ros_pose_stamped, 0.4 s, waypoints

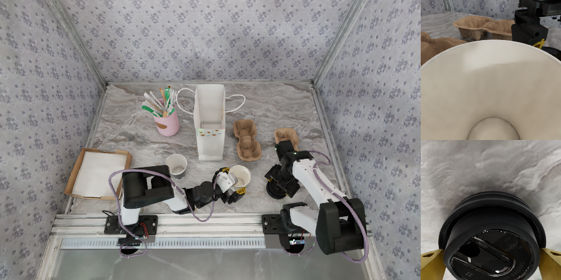R 143 -284 37, -1 0 -100, -69 -72 1, 72. L 156 -110 68, 51 -83 -25, -85 -52 0, 76. Camera -166 -11 952, 50 1 -87, 0 -100 -1
right_pose: {position: {x: 0.1431, y: -0.2841, z: 0.0372}, orientation: {x: 0.928, y: -0.372, z: -0.003, w: 0.003}}
right_gripper: {position: 0.0724}
left_pose: {position: {x: 0.1560, y: -0.1099, z: 0.0675}, orientation: {x: 0.689, y: -0.388, z: 0.535, w: 0.298}}
left_gripper: {position: 0.0758}

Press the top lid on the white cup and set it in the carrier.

right_pose: {position: {x: 0.1430, y: -0.2830, z: 0.0725}, orientation: {x: 0.928, y: -0.372, z: -0.004, w: 0.002}}
right_gripper: {position: 0.0679}
left_pose: {position: {x: 0.1559, y: -0.1089, z: 0.0645}, orientation: {x: 0.690, y: -0.392, z: 0.531, w: 0.298}}
left_gripper: {position: 0.0700}
